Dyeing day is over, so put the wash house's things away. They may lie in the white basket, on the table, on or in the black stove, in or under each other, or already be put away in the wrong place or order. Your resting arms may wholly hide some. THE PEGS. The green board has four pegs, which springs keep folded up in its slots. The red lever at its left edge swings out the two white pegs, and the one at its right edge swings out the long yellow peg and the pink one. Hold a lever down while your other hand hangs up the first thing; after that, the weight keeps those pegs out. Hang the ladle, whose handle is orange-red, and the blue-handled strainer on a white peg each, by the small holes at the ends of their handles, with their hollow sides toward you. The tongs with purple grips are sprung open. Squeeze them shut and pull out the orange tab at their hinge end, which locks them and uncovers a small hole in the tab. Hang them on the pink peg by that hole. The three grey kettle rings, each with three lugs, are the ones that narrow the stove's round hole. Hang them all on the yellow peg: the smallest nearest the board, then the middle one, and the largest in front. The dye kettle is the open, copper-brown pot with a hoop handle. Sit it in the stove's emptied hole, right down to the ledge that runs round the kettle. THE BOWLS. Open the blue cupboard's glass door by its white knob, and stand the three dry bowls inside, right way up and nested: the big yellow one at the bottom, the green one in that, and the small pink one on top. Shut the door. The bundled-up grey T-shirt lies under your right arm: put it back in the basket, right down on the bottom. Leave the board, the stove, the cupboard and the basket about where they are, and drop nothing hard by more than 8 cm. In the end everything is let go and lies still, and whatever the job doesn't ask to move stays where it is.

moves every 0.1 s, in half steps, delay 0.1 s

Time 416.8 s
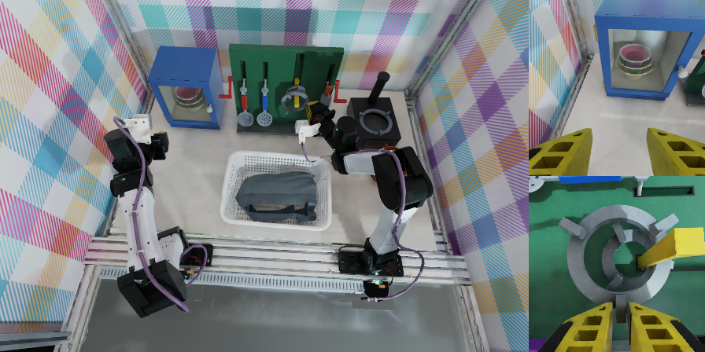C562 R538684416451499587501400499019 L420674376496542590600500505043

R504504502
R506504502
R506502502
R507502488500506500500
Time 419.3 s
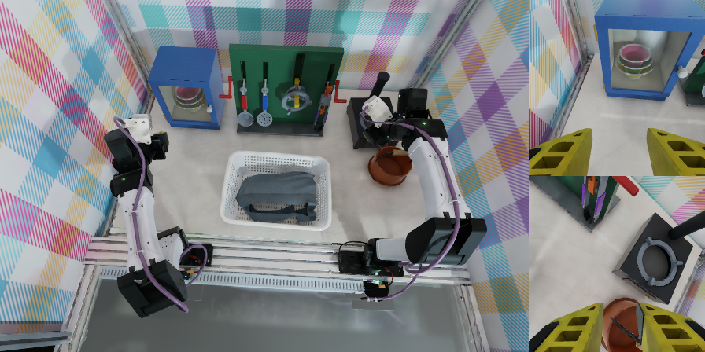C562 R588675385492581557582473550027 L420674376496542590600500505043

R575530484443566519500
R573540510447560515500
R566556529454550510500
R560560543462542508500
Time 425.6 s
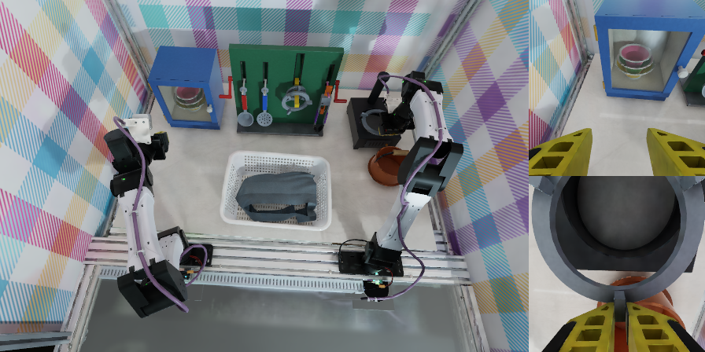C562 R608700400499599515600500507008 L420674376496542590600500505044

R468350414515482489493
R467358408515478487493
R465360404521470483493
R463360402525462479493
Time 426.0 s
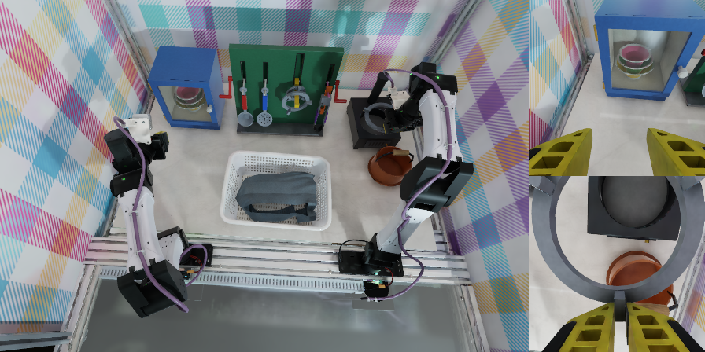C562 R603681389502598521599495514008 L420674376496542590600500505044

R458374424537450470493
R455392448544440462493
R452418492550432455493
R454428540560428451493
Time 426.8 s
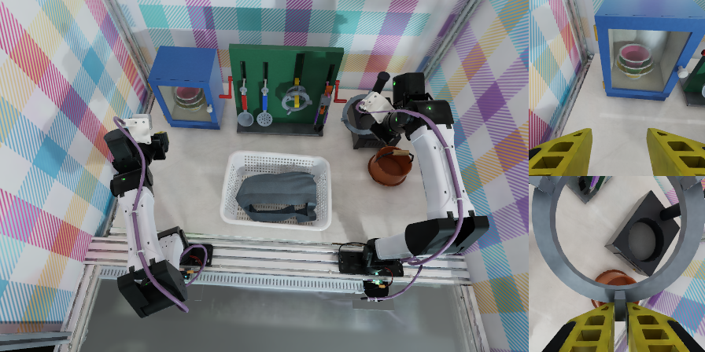C562 R585666381508584554566455560008 L420674376496542590600500505044

R433394563585440448493
R429384556589442447493
R428374542593448447493
R427366530598452449493
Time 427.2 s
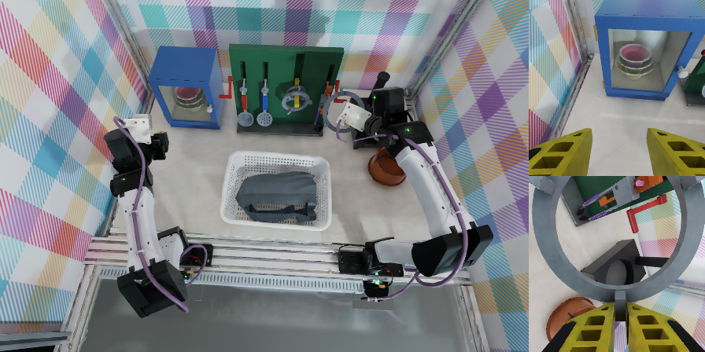C562 R573665386503566575529427562008 L420674376496542590600500505044

R425364516602458453493
R424362506604462457493
R421380512600470465493
R419392522599476473493
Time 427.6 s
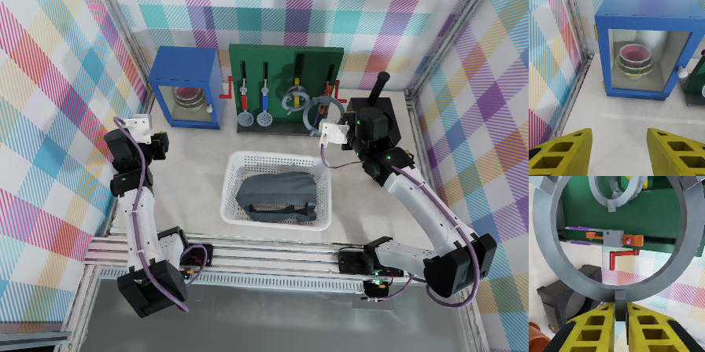C562 R559664386492540591492409540008 L420674376496542590600500505044

R426422542587484486493
R431446556578490496493
R445478559562496501493
R455494552550498503493
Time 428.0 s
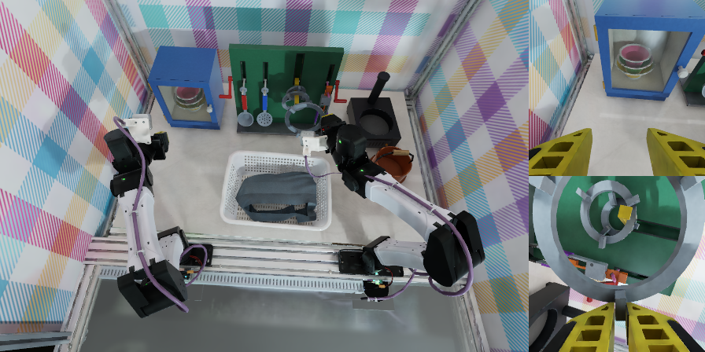C562 R546672392483520596474405515008 L420674376496542590600500505044

R472482535540500506493
R481470525532500508493
R491440512531500512493
R492426508531500514493
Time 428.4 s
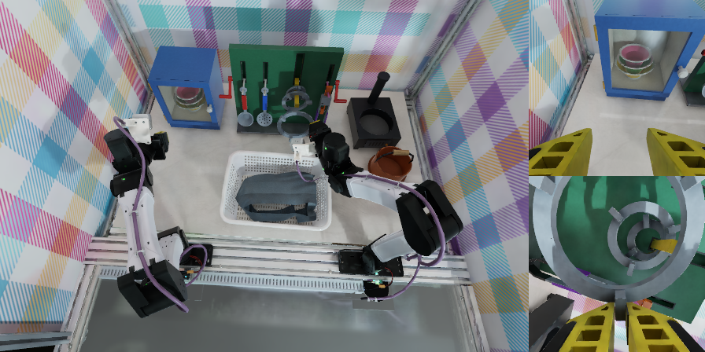C562 R541685397482518597468406512008 L420674376496542590600500505044

R494424506529500515493
R494430504527500513493
R496436504523500511493
R496440504523502511493
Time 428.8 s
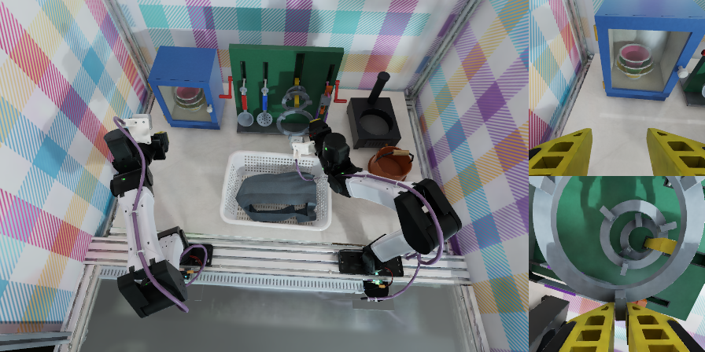C562 R541683397482514597469405508008 L420674376496542590600500505044

R496444502521502511493
R496450502518502509493
R498460502514500507493
R500470502510500505493
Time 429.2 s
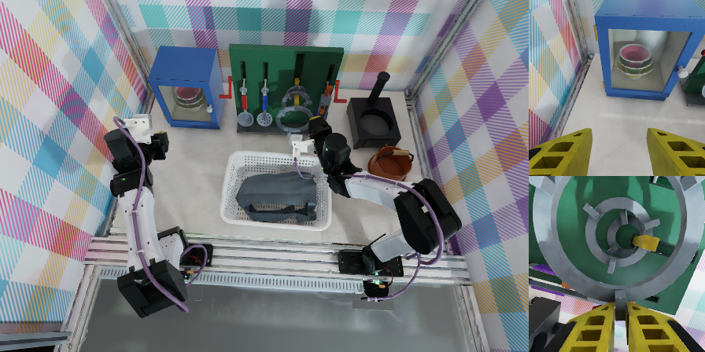C562 R541678397482507598472404502008 L420674376496542590600500505044

R500478502506500504493
R502486502
R502490502
R500490502
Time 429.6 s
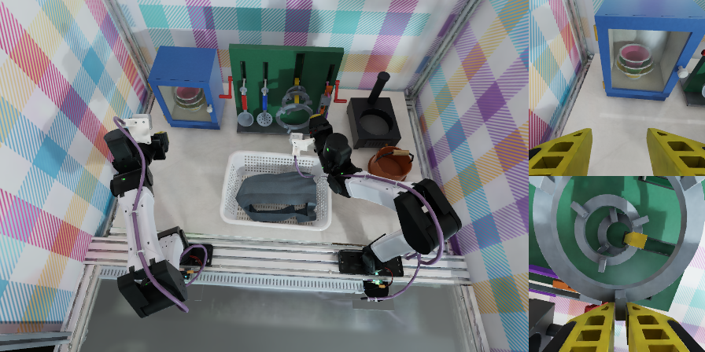C562 R540677398482505598473404500008 L420674376496542590600500505044

R500492502
R500492502
R500492502
R498492500
R498492500
R498496500
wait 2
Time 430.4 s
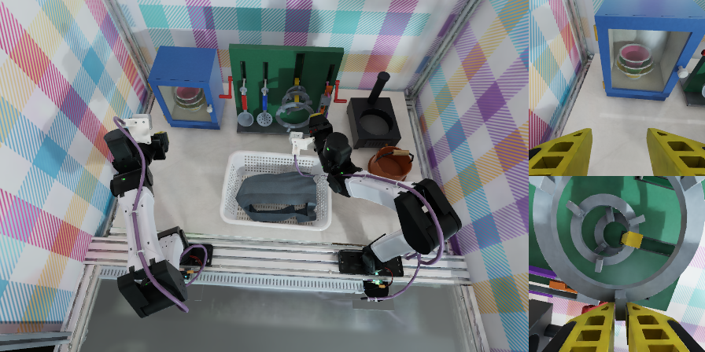C562 R540676398482504598474404499008 L420674376496542590600500505044

hold
R500502504496498500493
R503502510494496498493
R503500524494496498493
R508502536494496500493
R506508544496496500493
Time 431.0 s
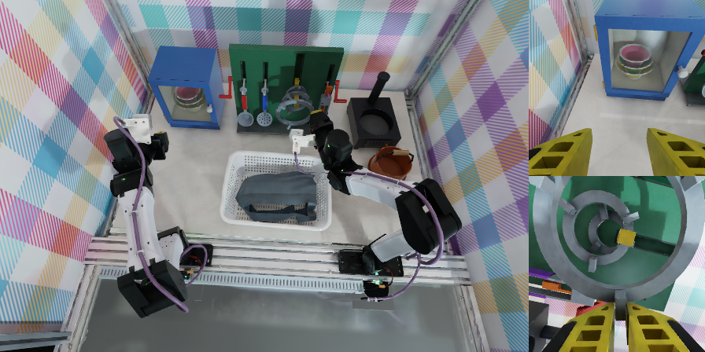C562 R541672400482502598475403498008 L420674376496542590600500505044

R500522546496496498493
R494548542492496496493
R492560534494496498493
R493558526496496498493
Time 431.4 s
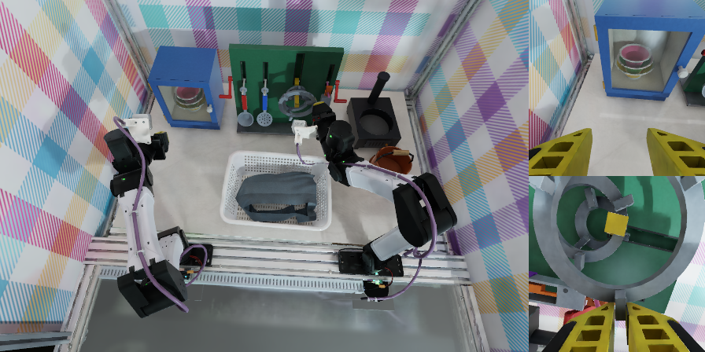C562 R542672406482503598475403498008 L420674376496542590600500505044

R495550522
R497544518
R497536512
R497536512
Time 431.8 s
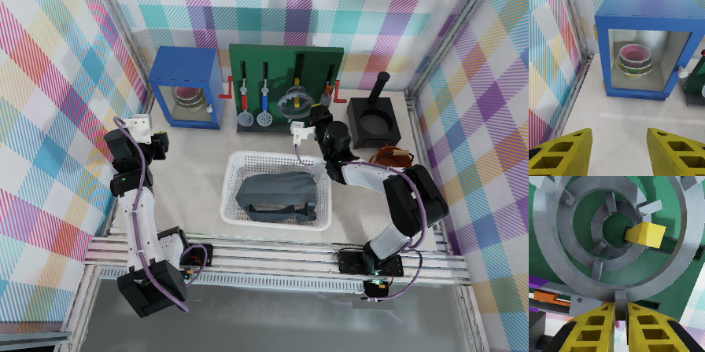C562 R542677409482503598475403499008 L420674376496542590600500505044

R499540510496496498493
R499544512494498498493
R499546512494498498493
R499546512494498498493
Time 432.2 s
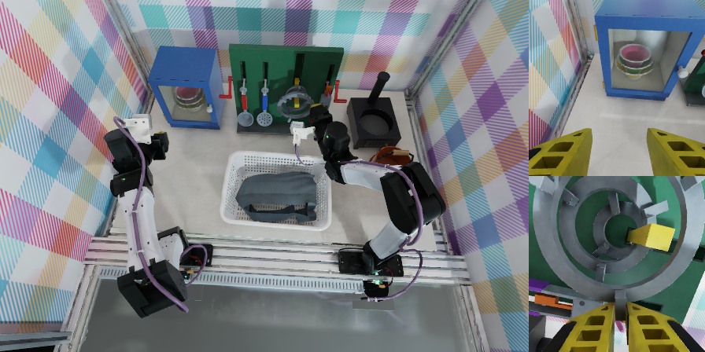C562 R542678410482503598475403498008 L420674376496542590600500505044

R501544512494498498493
R501538510494498498493
R500532508
R498530506
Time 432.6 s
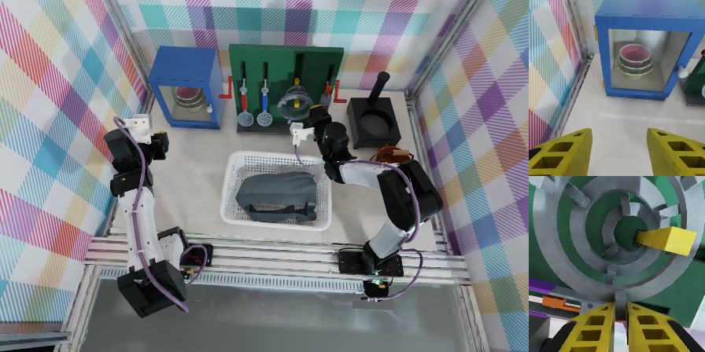C562 R542681410482504598474403499008 L420674376496542590600500505044

R498530506
R498530506
R498530506
R498526506
R498516502
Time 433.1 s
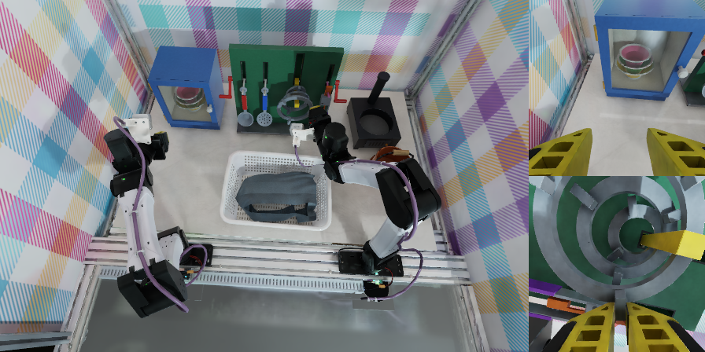C562 R542683411482505598474404500008 L420674376496542590600500505044

R500506500
R500504500
R500504500
R502504500
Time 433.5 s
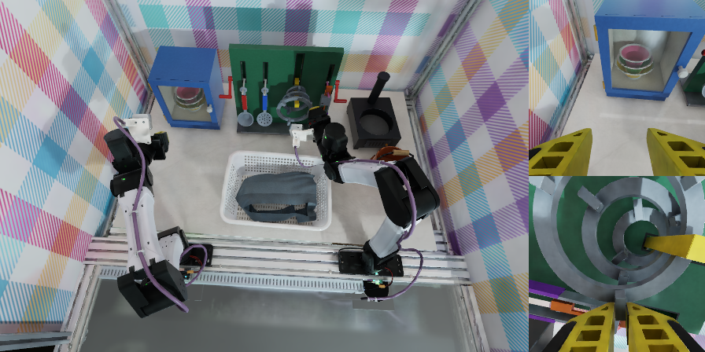C562 R542684411481506598474404500008 L420674376496542590600500505044

R502504498
R500504498
R502504500
R500504498
R500504500
R500504498
R500504498
R500504498
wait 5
R502504500500500498520
R502504500500500498520
R502504500498500498515
R502512500
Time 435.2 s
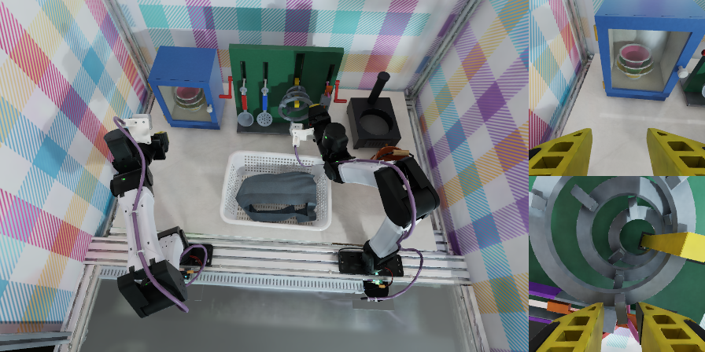C562 R542683411481504598475403499026 L420674376496542590600500505044

R502512498
R502512496496502498500
R505512482
R504512468496504498500
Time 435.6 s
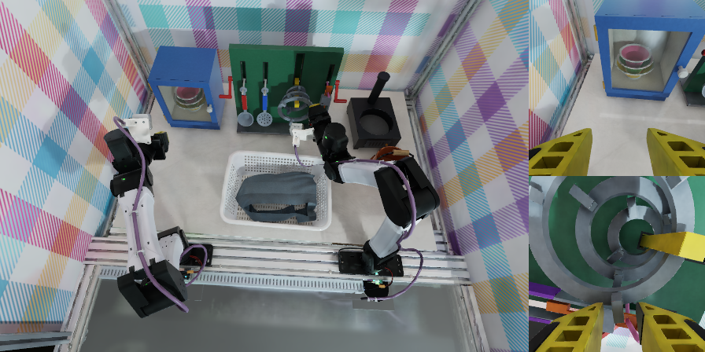C562 R542683411481504598475403499026 L420674376496542590600500505044

R505510442494504500500
R506496420496506504500
R511490409489510515500
R518496413481514523500
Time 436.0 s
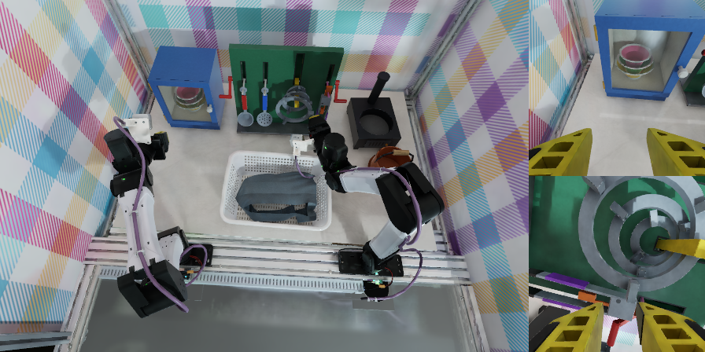C562 R542688402481510598474404504026 L420674376496542590600500505044

R533508432468522538500
R545526444454528546500
R556532455449536555500
R560534457447542559500
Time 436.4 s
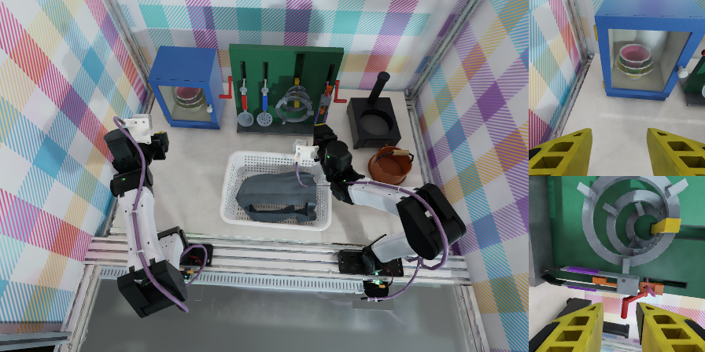C562 R546687391487521597498402520026 L420674376496542590600500505044

R564528465451550563500
R565514471457556564500
R567504473463562566500
R575502472467568564500
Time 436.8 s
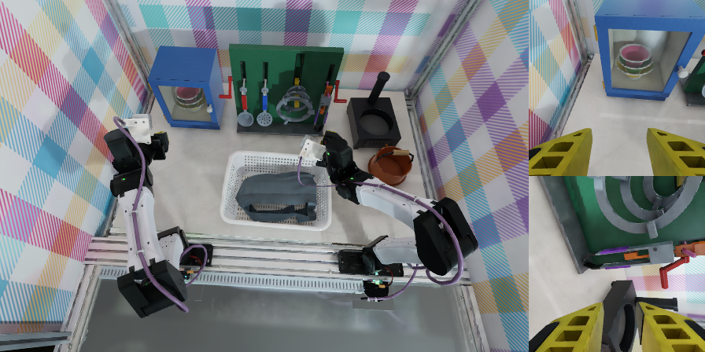C562 R552691388497538592529412537026 L420674376496542590600500505044

R581500472471574562500
R581498470473578557500
R582494468477580555500
R582494466481582551500
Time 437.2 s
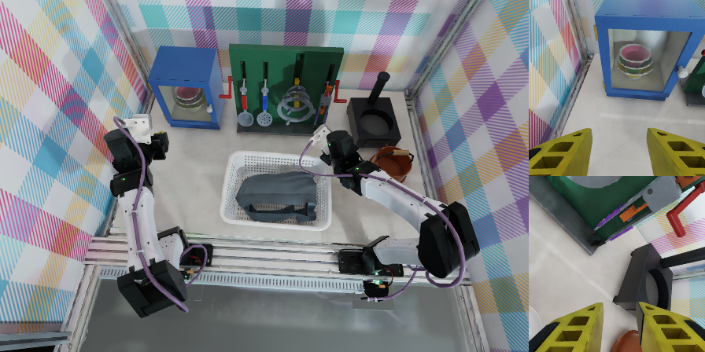C562 R563692386514554583570435531026 L420674376496542590600500505044

R582498460482584545500
R582500456482586541500
R580498454486586535500
R582496450488584531500
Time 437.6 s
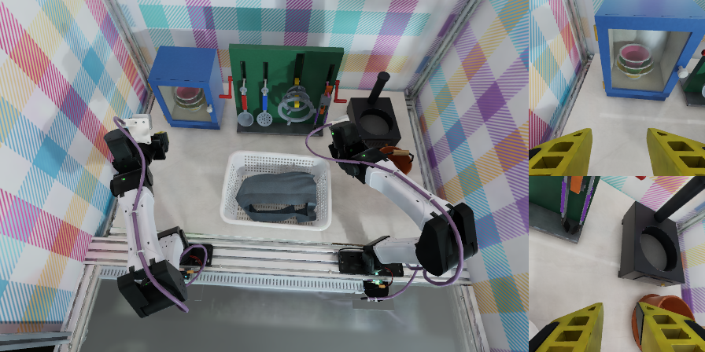C562 R572690383529564571591458502026 L420674376496542590600500505044

R579492446491582524500
R579486442493580520500
R575482442495580516500
R575478438497580514500
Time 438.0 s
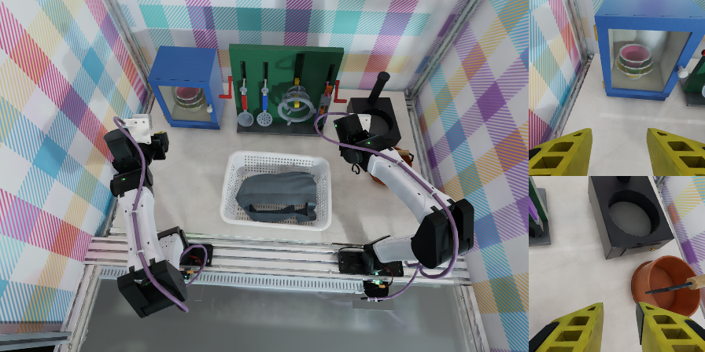C562 R579689379540571559592472471026 L420674376496542590600500505044

R575476438499580510500
R575474436498578506500
R573470438500578502500
R569468440502578500500
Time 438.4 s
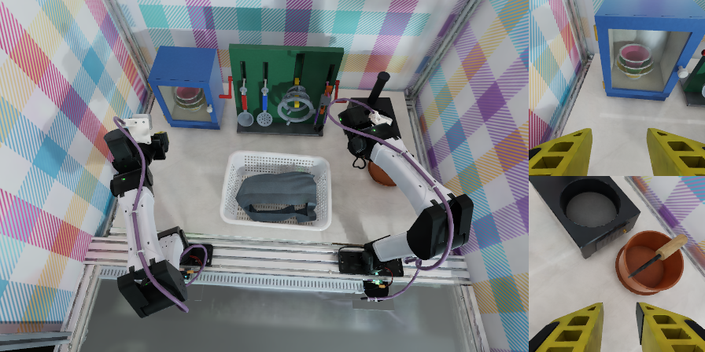C562 R588686375551575542574486435026 L420674376496542590600500505044

R567470447504578496500
R568472451504576494500
R566476461506576492500
R564480469505574490500
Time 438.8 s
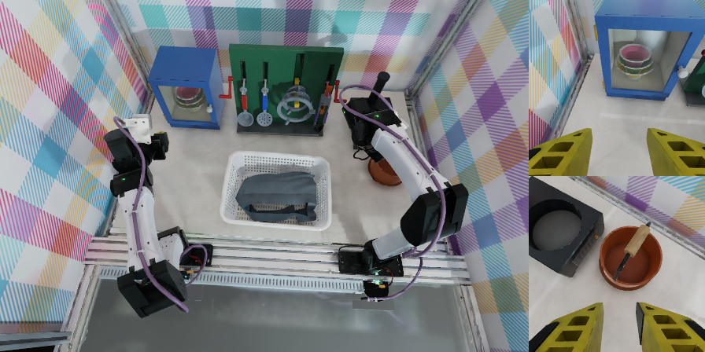C562 R593685373558576528549495413026 L420674376496542590600500505044

R559490485505572488500
R558500495503568486500
R554512503499560486500
R552518507497552484500
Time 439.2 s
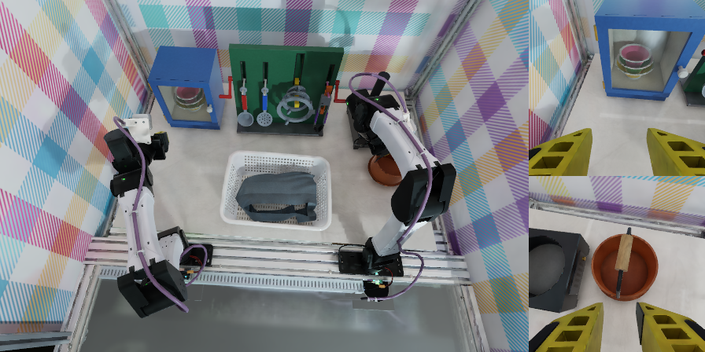C562 R599687378564576513515504401026 L420674376496542590600500505044

R544510500491536484500
R536502492485522485500
R527488479483510485500
R523478471481504487500
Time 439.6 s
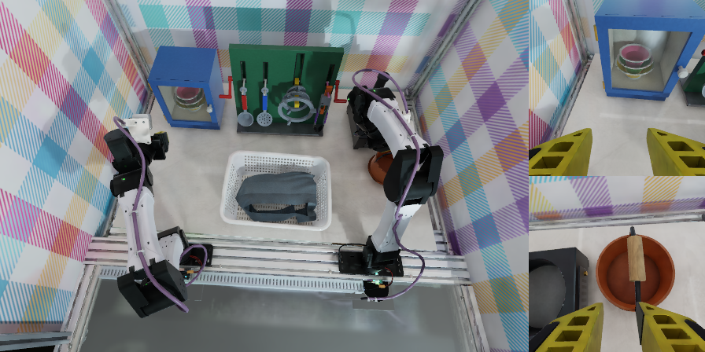C562 R603693384566575503495508400026 L420674376496542590600500505044

R520476465479500487500
R520476465479500487500
R520478465479500487500
R520476465479500487500
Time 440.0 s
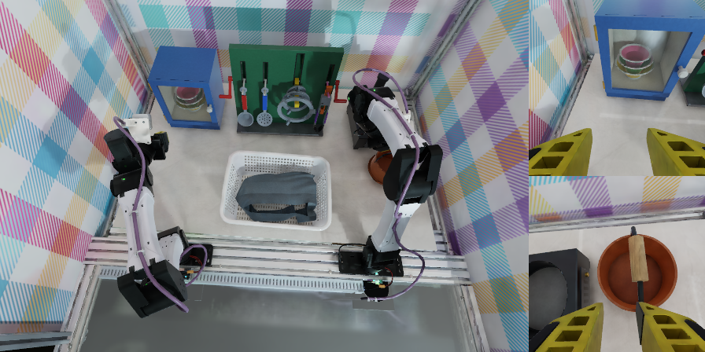C562 R603693384566575503494509401026 L420674376496542590600500505044

R518480467479500487500
R514486469479498489500
R509494472482498493500
R505498478486500497500
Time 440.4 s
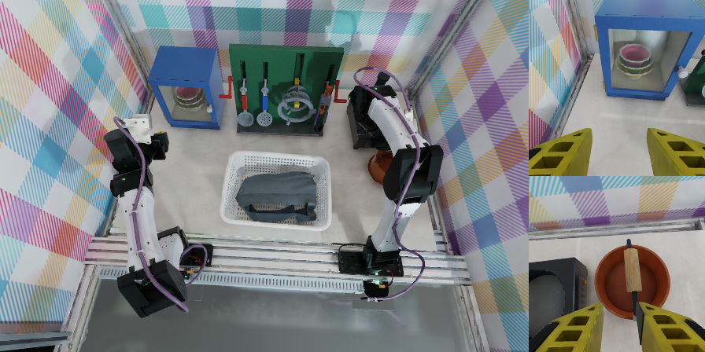C562 R605690382570572499495505400026 L420674376496542590600500505044

R501500484490500499500
R499500490492500500500
R500500496
hold
